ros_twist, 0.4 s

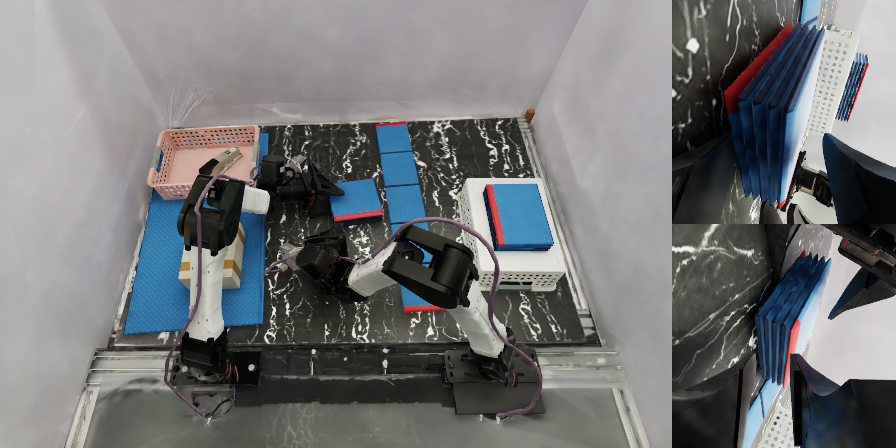R 329 31 48, 91 14 -39, 39 5 92, 28. L 439 37 38, 30 -88 -37, 13 -35 93, 66. Camera -200 -12 960, 52 4 -85, 0 -100 -5

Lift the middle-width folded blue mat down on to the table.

right_twist: {linear: {x: -0.003, y: 0.004, z: -0.002}, angular: {x: 0.00, y: 0.00, z: 0.01}}
right_gripper: {position: 0.028}
left_twist: {linear: {x: -0.001, y: 0.000, z: -0.002}, angular: {x: 0.00, y: 0.01, z: 0.01}}
left_gripper: {position: 0.066}
